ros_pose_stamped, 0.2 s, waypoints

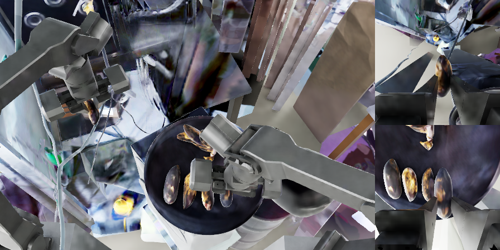R 151 -102 66, 2 16 -99, -1 -99 -16, 19. L 308 216 120, 3 6 -100, 53 -85 -4, 17. Camera -81 -28 810, 46 3 -89, 6 -100 0
right_pose: {position: {x: 0.1511, y: -0.1025, z: 0.0658}, orientation: {x: -0.997, y: 0.005, z: -0.010, w: 0.081}}
right_gripper: {position: 0.0193}
left_pose: {position: {x: 0.3084, y: 0.2158, z: 0.1202}, orientation: {x: -0.961, y: -0.273, z: -0.023, w: 0.026}}
left_gripper: {position: 0.0171}

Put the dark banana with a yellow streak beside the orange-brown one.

right_pose: {position: {x: 0.1515, y: -0.1018, z: 0.0526}, orientation: {x: -0.997, y: 0.020, z: -0.011, w: 0.080}}
left_pose: {position: {x: 0.3087, y: 0.2158, z: 0.1202}, orientation: {x: -0.961, y: -0.274, z: -0.024, w: 0.026}}
left_gripper: {position: 0.0164}
